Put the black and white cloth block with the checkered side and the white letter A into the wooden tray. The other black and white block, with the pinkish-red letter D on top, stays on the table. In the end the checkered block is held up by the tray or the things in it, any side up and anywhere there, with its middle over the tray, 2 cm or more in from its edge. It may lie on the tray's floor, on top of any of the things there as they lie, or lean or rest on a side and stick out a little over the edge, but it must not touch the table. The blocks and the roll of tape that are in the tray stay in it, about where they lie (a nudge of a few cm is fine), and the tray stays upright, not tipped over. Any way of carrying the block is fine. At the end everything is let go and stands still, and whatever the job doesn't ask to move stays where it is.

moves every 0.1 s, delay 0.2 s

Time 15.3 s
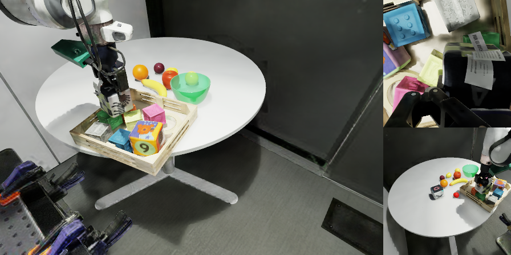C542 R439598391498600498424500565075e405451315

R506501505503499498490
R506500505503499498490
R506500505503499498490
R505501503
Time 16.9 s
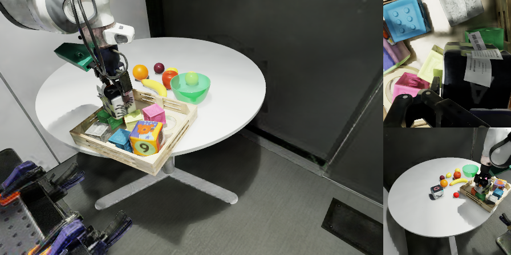C542 R441597393500600501423499564087e404451314

R497433495
R496425494
R495442495
R495463495
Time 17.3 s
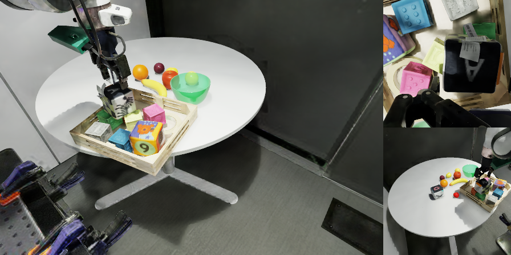C542 R442583393502600502423500564087e401447308

R494483496498501503500
R494495496497501503500
R494499496497501503500
R494499497498501503500
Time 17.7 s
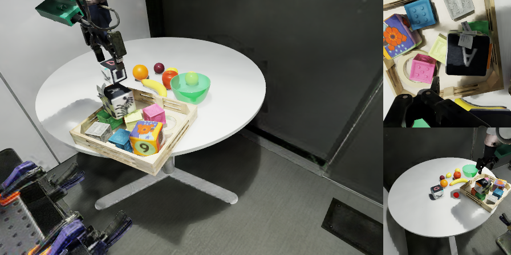C542 R442574393502600502423501564087e397444301

R495498500499501503500
R497498501
R499497502
R501497502
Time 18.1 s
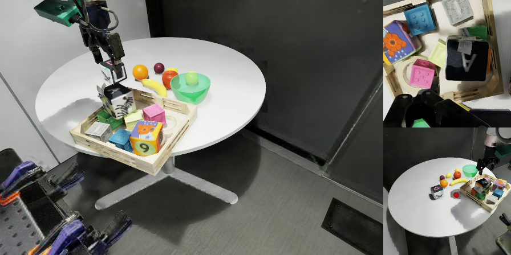C542 R440574392500600500423500564087e397444301

R501498501
hold
hold
hold
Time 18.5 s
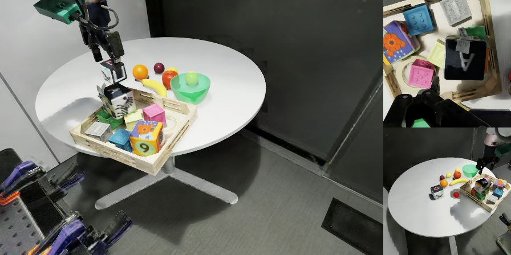C542 R440573392499600500423499564087e397444301

hold
hold
hold
hold
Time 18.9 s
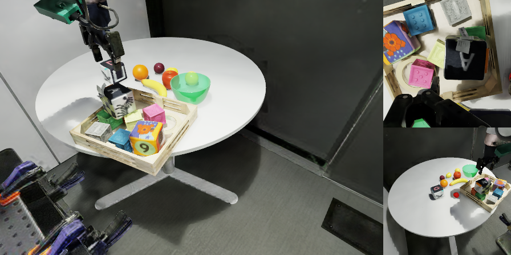C542 R440573392499600500423499564087e397444301

hold
hold
hold
hold
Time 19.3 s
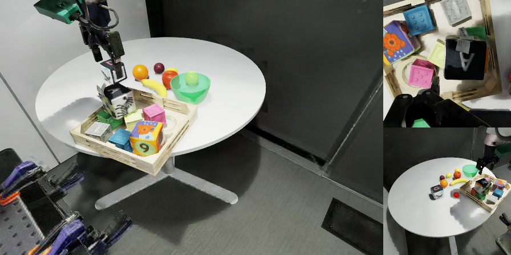C542 R440573392499600500423499564087e397444301

hold
hold
hold
hold
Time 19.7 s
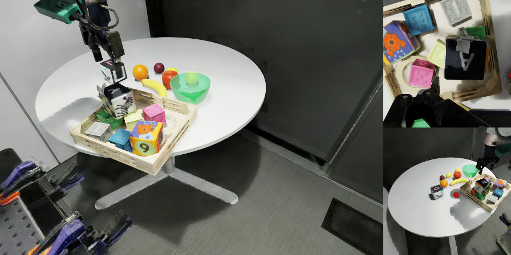C542 R440573392499600500423499564087e397444301

done
